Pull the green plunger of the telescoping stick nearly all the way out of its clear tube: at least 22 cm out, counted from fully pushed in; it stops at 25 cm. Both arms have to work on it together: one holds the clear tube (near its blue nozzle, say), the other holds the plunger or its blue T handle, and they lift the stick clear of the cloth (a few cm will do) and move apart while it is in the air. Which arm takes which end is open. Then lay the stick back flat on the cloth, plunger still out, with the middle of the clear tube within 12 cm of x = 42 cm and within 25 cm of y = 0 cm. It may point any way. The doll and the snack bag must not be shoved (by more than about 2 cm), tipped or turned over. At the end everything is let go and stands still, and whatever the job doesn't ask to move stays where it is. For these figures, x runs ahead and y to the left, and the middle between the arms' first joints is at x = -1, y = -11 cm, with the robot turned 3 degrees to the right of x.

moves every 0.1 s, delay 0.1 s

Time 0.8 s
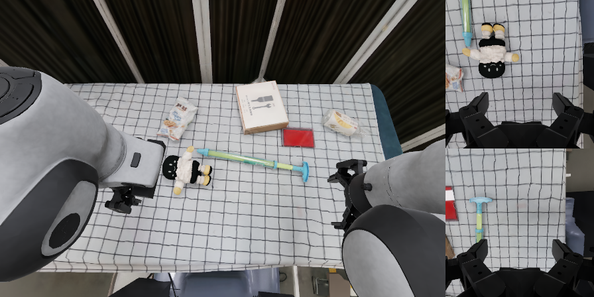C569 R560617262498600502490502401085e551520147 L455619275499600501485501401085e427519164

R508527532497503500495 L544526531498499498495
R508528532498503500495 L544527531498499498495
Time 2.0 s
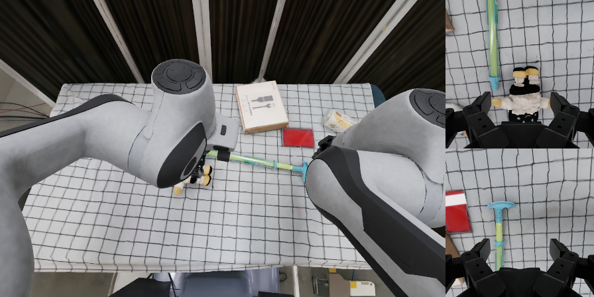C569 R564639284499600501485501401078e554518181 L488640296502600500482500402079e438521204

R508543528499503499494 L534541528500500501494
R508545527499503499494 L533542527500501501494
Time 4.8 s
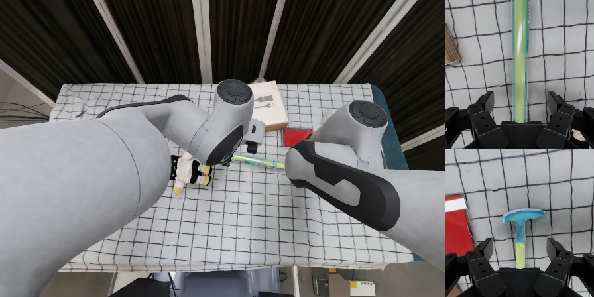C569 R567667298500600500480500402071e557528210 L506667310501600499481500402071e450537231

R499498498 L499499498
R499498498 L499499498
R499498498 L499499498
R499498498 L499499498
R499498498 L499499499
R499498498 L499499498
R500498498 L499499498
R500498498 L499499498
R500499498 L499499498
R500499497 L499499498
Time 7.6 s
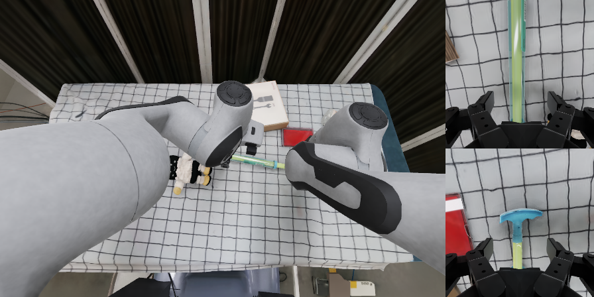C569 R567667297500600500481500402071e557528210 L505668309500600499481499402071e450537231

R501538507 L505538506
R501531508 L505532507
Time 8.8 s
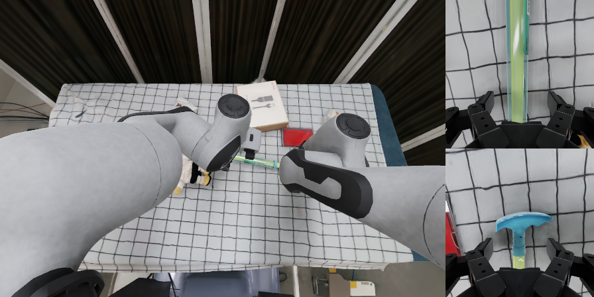C569 R567678298500600500481500402070e557533218 L506678309501600499481500402071e452542236

R500500501500500501460 L500501501500500500460
R500498499500500500460 L499499500500500500460
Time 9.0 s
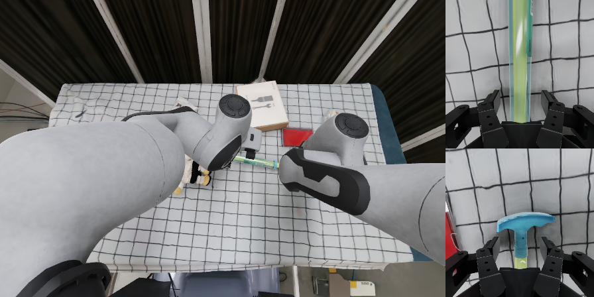C569 R567679298500600500480500402047e558534219 L507679310501600499481499402047e452543237

R499497499500500500461 L499497499500500500460
R499497498500500500472 L499497499500500500470
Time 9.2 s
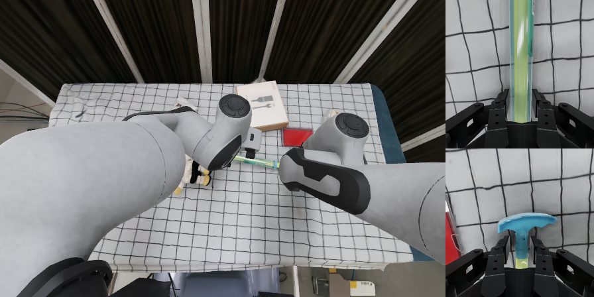C569 R567679299500600500480500402022e558534219 L507680310501600499481500402028e453544237

R499497498500500500485 L499498498500501500475
R499497498500500500485 L499498498500500500475
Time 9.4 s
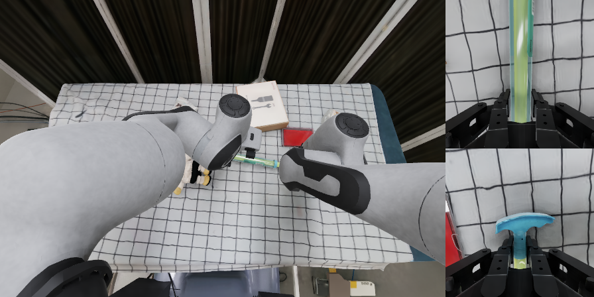C569 R567679299500600500480500402015e558534219 L507679311501600500481500402025e453544237

R499497498500500500485 L499498498500500500475
R499497498 L499498498
R499497498 L499498498
R499497498 L499498498
R499497498 L499498498
R501489498 L501490497
R504480497 L504481497
R507462496 L507462496
R510446494 L510447493
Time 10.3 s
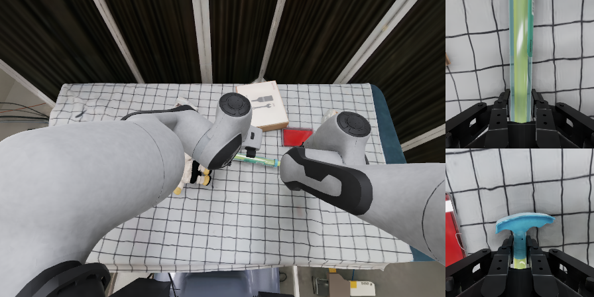C569 R568677299500600501480501402015e558533217 L507677311501600501481501402025e452543236

R509435492 L509435492
R508429492 L508429491
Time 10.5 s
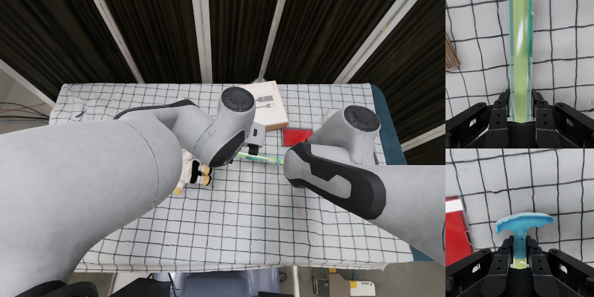C569 R569670299501600501480501402015e557530213 L508671312500600502481502402025e451540233

R505449492 L505448491
R503471492 L503470491497500499490
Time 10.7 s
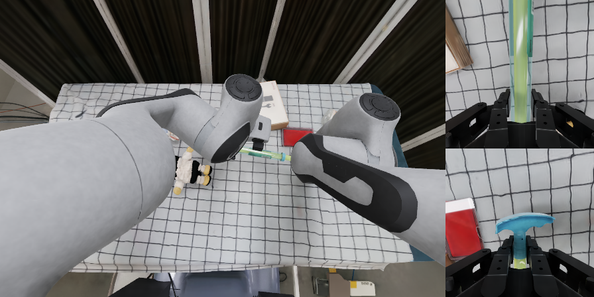C569 R570660299501600501480501402015e557526207 L509660312500600503481503402025e450536229

R502492492 L502491491496500499490
R502504492 L502504490495500499490
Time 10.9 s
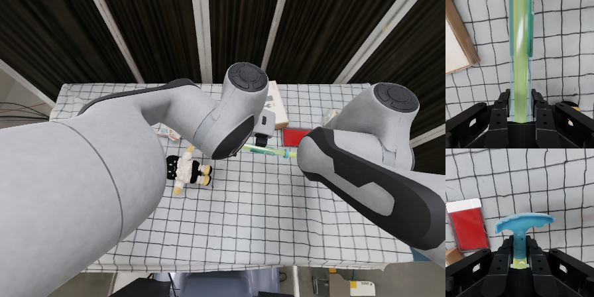C569 R570653299501600502480502402015e556524202 L509654312499600504480504402025e449533226

R502507493 L502507491495500499490
R502506495 L502506493496499498490
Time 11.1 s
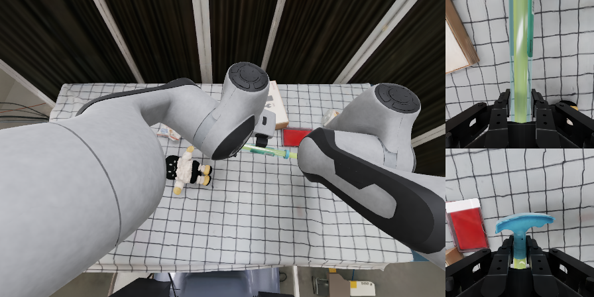C569 R570654298501600501480501402015e556524202 L509654311499600503480503402025e449533225

R503503498 L502504496497500498490
R503502501 L502502499
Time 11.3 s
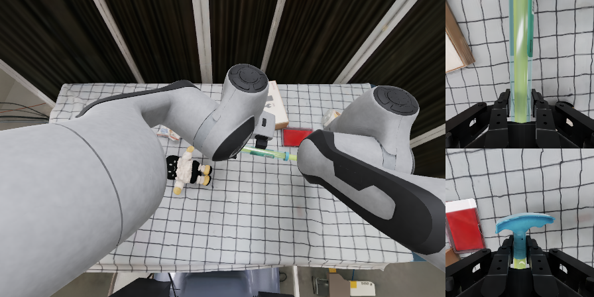C569 R570654297500600500480500402015e556524202 L509655310499600501481501402025e449533226

R502501502
R501501503 L501499501
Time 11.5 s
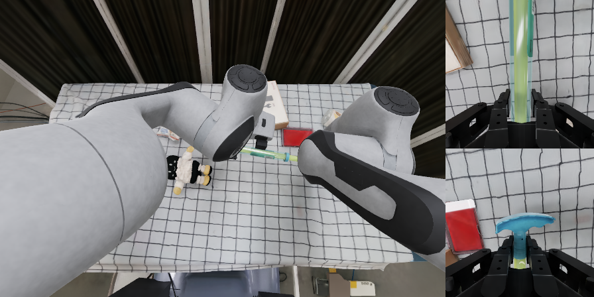C569 R570655297500600500481500402015e557524202 L510655309500600500481500402025e449533226

R501501503 L501499502
R501501503 L500499502
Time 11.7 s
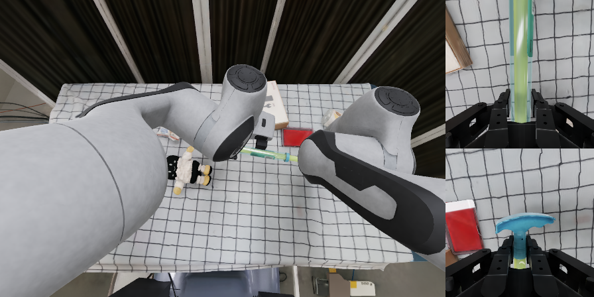C569 R570655297500600500481500402015e557524202 L510656309500600500481500402025e449533226

R500501503 L500499502
R500500503 L500499502
R500500503 L500499502
R501500503 L500499502
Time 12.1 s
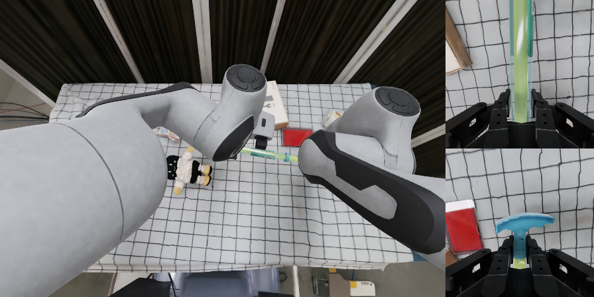C569 R570655297500600500480500402015e557524202 L510655309501600500481500402025e449533226

R501500503
R501501503
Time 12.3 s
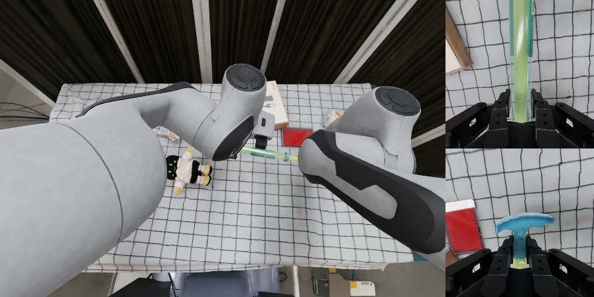C569 R570655297500600500480500402015e557524202 L510655309501600500481500402025e449533226

R501501502
R501501502
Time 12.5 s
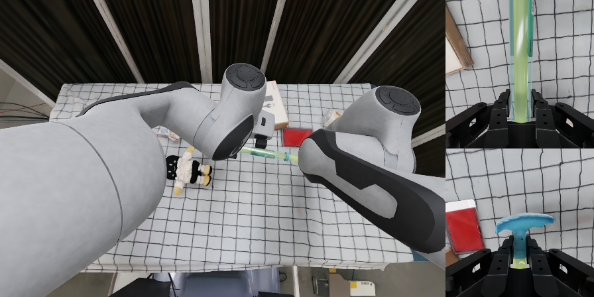C569 R570655297500600500480500402015e557524202 L510655309501600500481500402025e449533226

hold
hold
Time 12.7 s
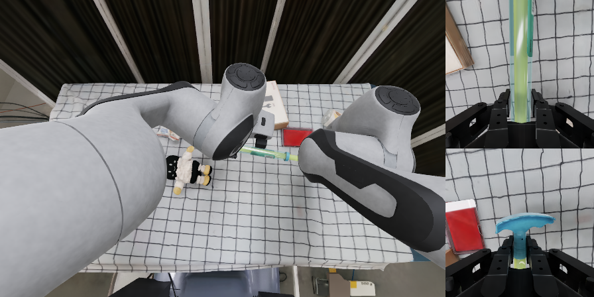C569 R570655297500600500480500402015e557524202 L510655310501600500481500402025e449533226

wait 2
R504500493500499500490 L495499492500499500490
R508500487 L490499485
R514500476500497500490 L482499473500497500490
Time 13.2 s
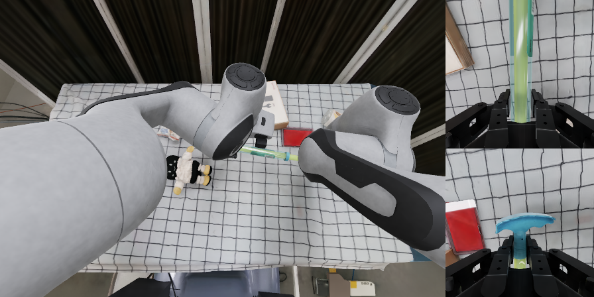C569 R571655297500600500480500402015e557524202 L510655310501600500481500402025e449534226

R518500466500496500490 L474499461500496500490
R521498459501495500490 L467497453500495500490
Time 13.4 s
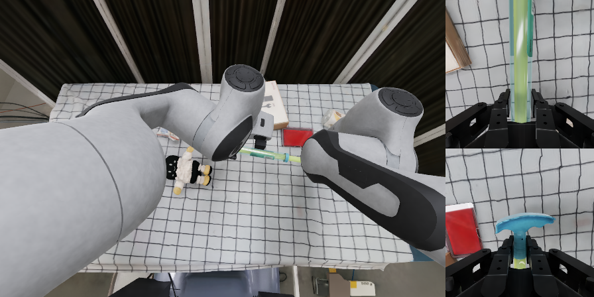C569 R573656295500600499481499402015e557524202 L509656308501600499481499402025e449533226

R522494456502494500490 L463494449501494501490
R521492455503494500490 L462491447502494501490
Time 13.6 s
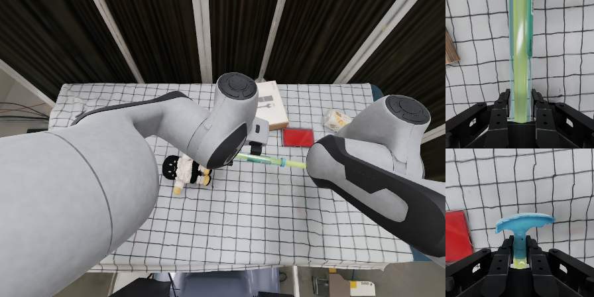C569 R576657291500600497483497401015e558523201 L506658303501600497483498401025e447531223

R520490456503494500490 L462490446503494501490
R518490458503494500490 L462491446503494500490
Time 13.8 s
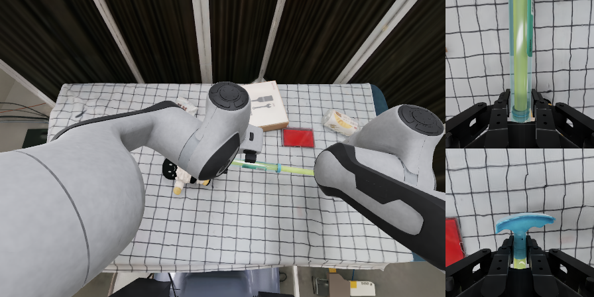C569 R580657286499600497486497401015e559522198 L501657297501600497486497401025e445528219

R517491460503494499490 L461493447503494500490
R517492462503495499490 L461494448503494500490
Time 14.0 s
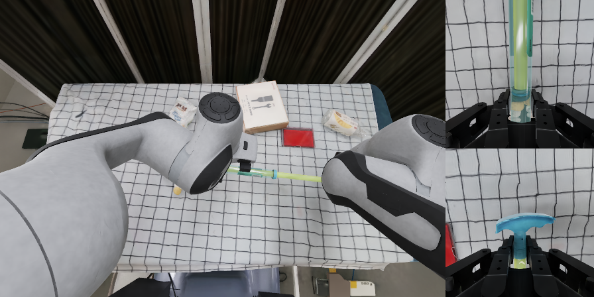C569 R583657281499600497488497401015e559521194 L497657291501600497488497401025e444525214

R518492463503495499490 L461495448503494500490
R519492464503495499490 L462495448503494500490
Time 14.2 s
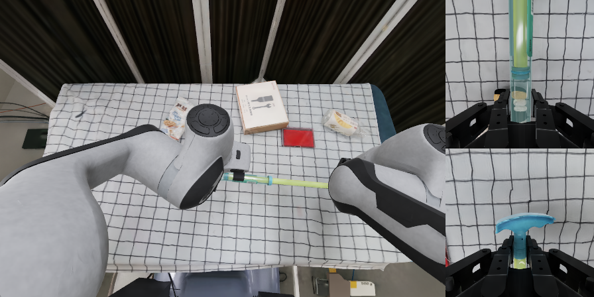C569 R586657276499600497491497400015e559520191 L493656285501600497491497401025e442523208

R519492465504495499490 L462496449503494500490
R519492467504495499490 L462497449504494500490
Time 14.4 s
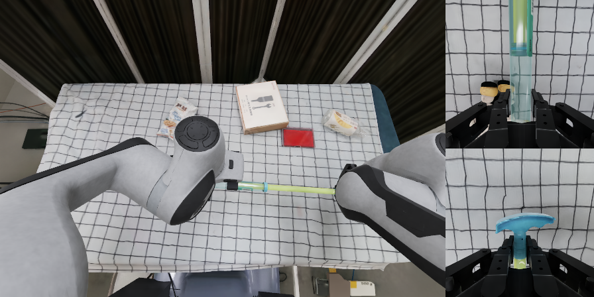C569 R589657272499600497493497400015e559520189 L489656279501600497493497400025e440521203

R518493468503495499490 L462498450504494500490
R515504473503495498490 L465509455503495500490
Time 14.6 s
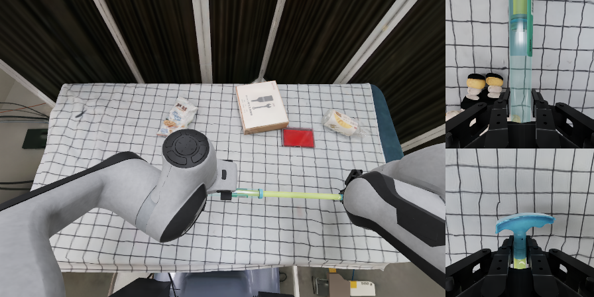C569 R593657268498600497495497400015e560519187 L485656273501600497495497400025e438519197

R512514476503496498490 L468520460503496500490
R506527482503497498490 L476533472503497500490
